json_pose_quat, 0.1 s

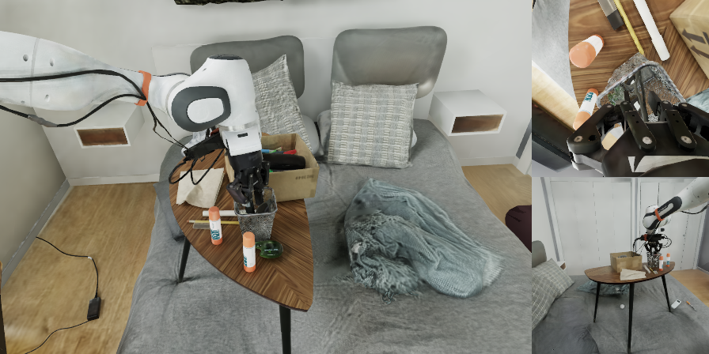R 752 -127 96, 7 -18 -98, 88 47 -3, 35. Camera 462 -728 652, 38 72 -58, 88 -47 0
{"arm": {"position": [0.752, -0.127, 0.096], "rotation": [0.075, 0.511, 0.854, -0.060], "gripper": 0.035}}

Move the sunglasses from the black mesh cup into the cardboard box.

{"arm": {"position": [0.755, -0.133, 0.097], "rotation": [0.085, 0.508, 0.855, -0.064], "gripper": 0.034}}
